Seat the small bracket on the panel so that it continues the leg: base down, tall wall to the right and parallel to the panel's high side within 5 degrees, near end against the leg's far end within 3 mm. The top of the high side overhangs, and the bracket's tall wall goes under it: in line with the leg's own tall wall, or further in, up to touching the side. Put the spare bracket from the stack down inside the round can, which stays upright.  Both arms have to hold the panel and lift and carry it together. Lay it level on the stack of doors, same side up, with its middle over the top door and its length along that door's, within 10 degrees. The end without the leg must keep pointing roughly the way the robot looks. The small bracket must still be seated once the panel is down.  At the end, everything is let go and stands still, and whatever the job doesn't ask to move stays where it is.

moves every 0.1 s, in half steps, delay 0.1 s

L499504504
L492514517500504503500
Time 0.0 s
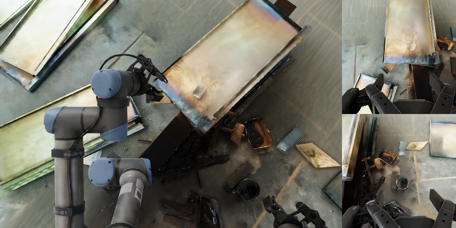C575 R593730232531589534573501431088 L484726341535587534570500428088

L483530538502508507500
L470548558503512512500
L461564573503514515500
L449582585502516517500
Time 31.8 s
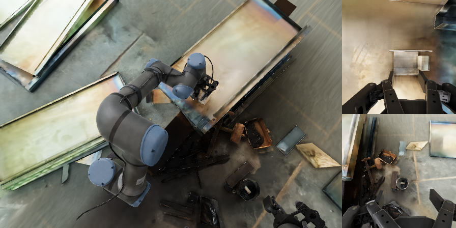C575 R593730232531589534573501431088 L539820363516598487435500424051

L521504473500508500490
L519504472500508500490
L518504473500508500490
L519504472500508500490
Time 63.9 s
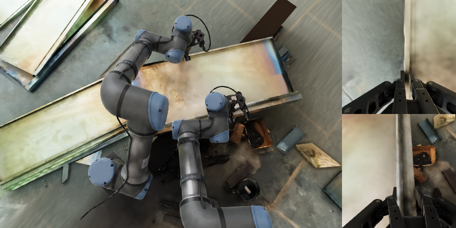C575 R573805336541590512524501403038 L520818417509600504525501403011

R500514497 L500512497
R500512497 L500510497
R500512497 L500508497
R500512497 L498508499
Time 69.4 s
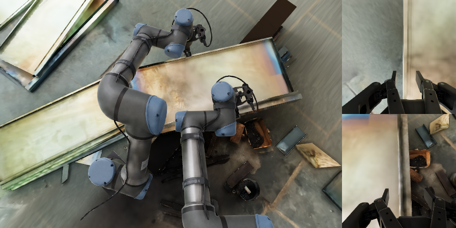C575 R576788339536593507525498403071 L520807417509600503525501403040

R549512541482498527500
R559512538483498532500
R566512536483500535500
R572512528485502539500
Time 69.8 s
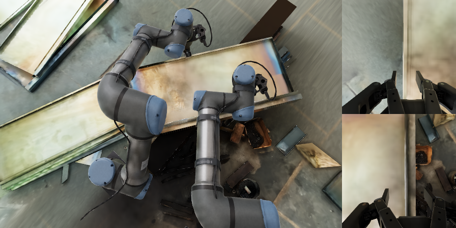C575 R586789346517598497526492404071 L520807417509600503525501403040

R574510522487502540500
R576508513488502541500
R576508506494502541500
R572506498496504538500
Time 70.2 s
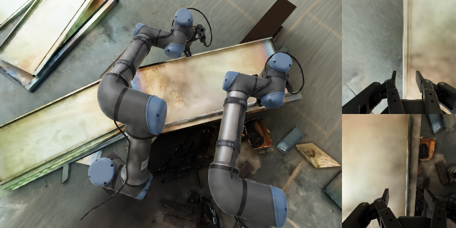C575 R600790349491599490527493404071 L520807417509600503525501403040

R566506490499504534500
R558504487501504531500
R548504487502504527500
R537504488502504520500
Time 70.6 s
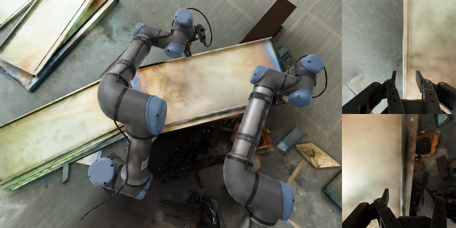C575 R611789347471595491525499403071 L520807417509600503525501403040

R521504493501504511500
R509506495
R501506498
hold
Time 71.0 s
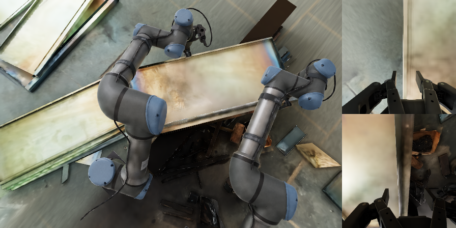C575 R614790346466594493524501403071 L520807417509600503525501403040

hold
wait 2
L464498500
L377492498500500503500
L270490483499500504500
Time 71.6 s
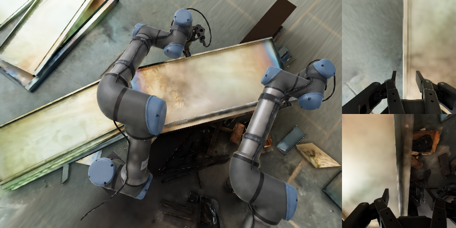C575 R614790346466594492524501403071 L513807417509600503525501403040

L201490455499500507500
L295496460
L313500441499500504500
L332506430498502503500
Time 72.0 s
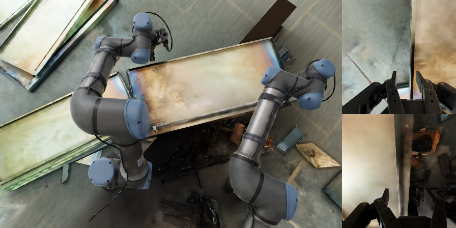C575 R614790346466594492524501403071 L473805410505600503524501403040

L328508422
L425504462
L482502491
hold
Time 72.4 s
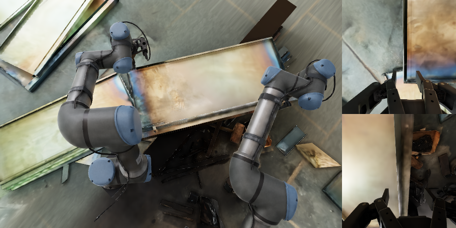C575 R614790346466594492524501403071 L452806400504600502524501403040

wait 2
R502512501 L500506500
R502524501 L501514498
R502532501 L501520498
R500532500 L501522498
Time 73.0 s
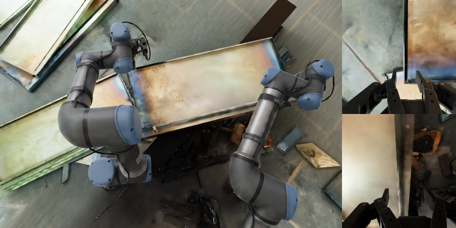C575 R614794346466594492524501403071 L452808400504600502524501403040

R502526501 L501520498
R502524501 L502518497
R502522501 L502516497
R501524498 L502516497
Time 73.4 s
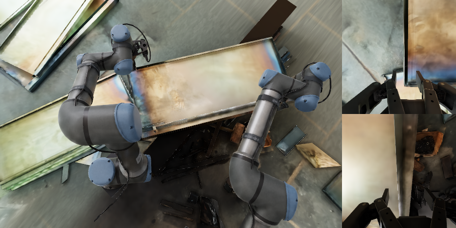C575 R614798347466594493524501403071 L452811400504600502524501403040

R501522498 L501514498
R503516500 L501514498
R502512501 L501510498
R502512501 L501514498
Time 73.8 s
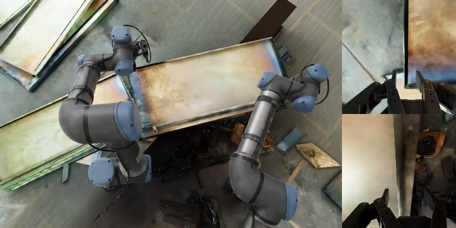C575 R614801347466594493524501403071 L452813400504600502524501403040

R501516498 L501514498
R500514500 L501516498
R501516498 L501512498
R500512500 L501512498
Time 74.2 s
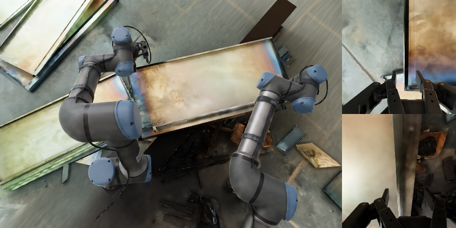C575 R614804347466594493524501403071 L452815400504600502524501403040

R501512498 L501512498
R501512498 L502512497
R500508500 L501510498
R500510500 L501508498
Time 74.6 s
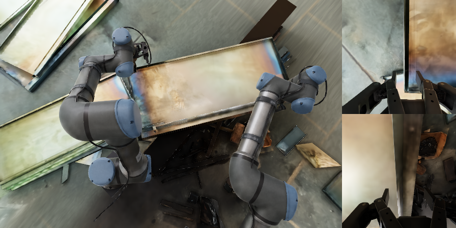C575 R614805347466594493524501403071 L452816400504600502524501403040

R500510500 L501508498
R500510500 L501508498
R501510498 L501510498
R501510498 L501508498
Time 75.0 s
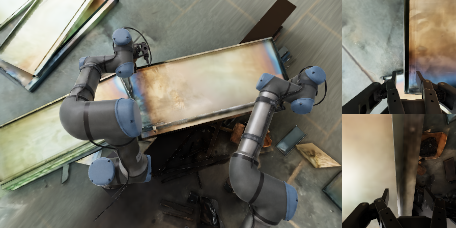C575 R614806347466594493524501403071 L452817400504600502524501403040

R500510500 L501508498
R500510500 L501508498
R500510500 L501510498
R501510498 L500508497
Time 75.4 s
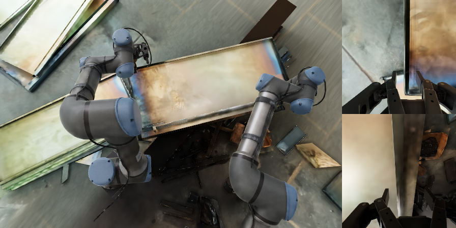C575 R614807347466594493524501403071 L452818400504600502524501403040

R501510498 L500508497
R501508498 L501506498
R500506500 L501506498
R500504500 L501504498
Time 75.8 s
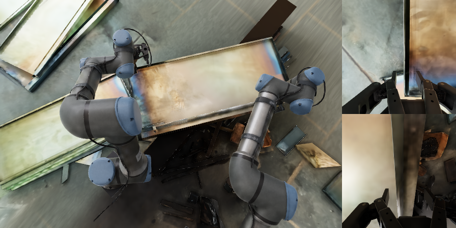C575 R614808346466594493524501403071 L452819400504600502524501403040

R500504500
hold
hold
hold
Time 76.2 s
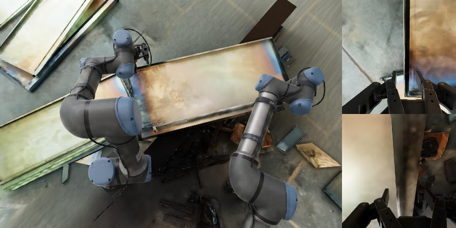C575 R614808346466594492524501403071 L452819400504600502524501403040

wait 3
R500500500497500500460 L500500500498498499460
R500500500497500500460 L500500500498498499460
R500500500500500500460 L500500500500500500461
R498500499500500500460 L497498500500500500476
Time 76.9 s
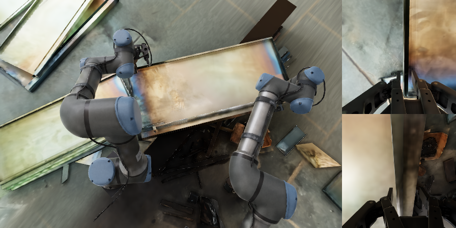C575 R615809346466594491524500403040 L452819400505600501525500403010

R498496499500500500460 L497500500500500500490
R500496500500500500462 L498498499500500500490
R500498503502500501462 L499498504502500501490
R500496503500500500462
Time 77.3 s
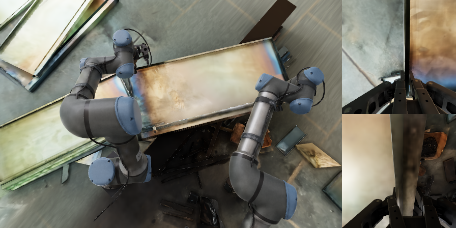C575 R614809346466594491524500403038 L452819400505600501524500403011

R502496501
hold
hold
hold
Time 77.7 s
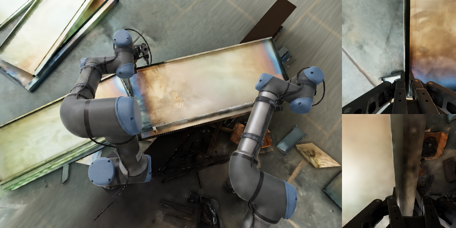C575 R614808346466594491524500403038 L452819400504600501524500403011

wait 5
R500498500 L500496500
R500496500 L500494500
R500494500 L500492500
R500494500 L500492500
R500492500 L500490500
R500490500 L500488500
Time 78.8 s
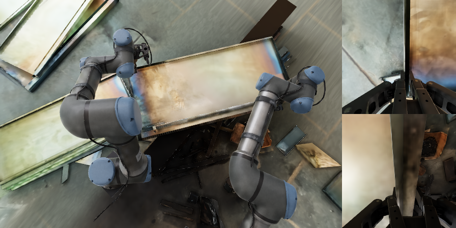C575 R614807346466594491524499403038 L452818400504600501524500403011

R500486500 L500484500
R500482500 L500482500
R500474500 L500474500
R500468500 L500470500
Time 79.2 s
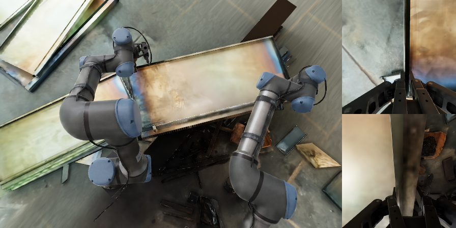C575 R614805346466594491524499403038 L452815400504600501524500403011

R500464500 L500464500
R500464500 L500466500
R500470500 L500470500
R500482500 L500484500
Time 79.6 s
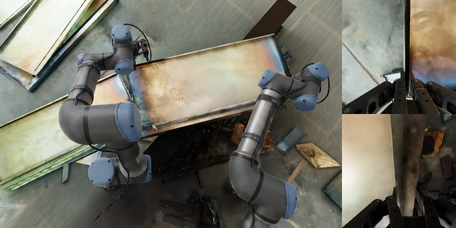C575 R614799346466594491524499403038 L452810400504600501524500403011

R500492500 L498494499
hold
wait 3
R489498501 L487500497
R478498506503498500490 L477500497
